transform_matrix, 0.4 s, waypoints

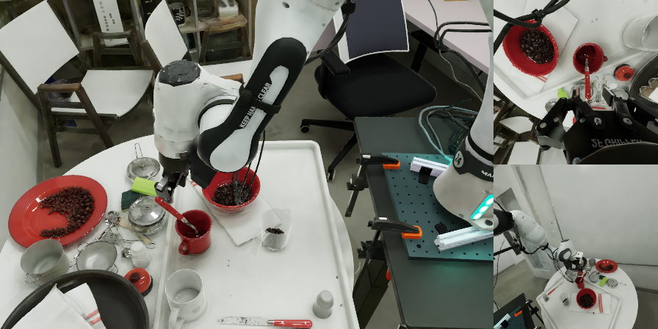R 654 -5 189, 18 -7 -98, 37 93 0, 50. Camera 461 573 875, 3 -70 -71, -100 -5 0
matrix: -0.913 0.370 0.175 0.654 0.363 0.929 -0.068 -0.005 -0.188 0.002 -0.982 0.189; gripper: 0.050

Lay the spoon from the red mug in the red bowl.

matrix: -0.907 0.375 0.192 0.675 0.367 0.927 -0.079 -0.012 -0.208 -0.001 -0.978 0.124
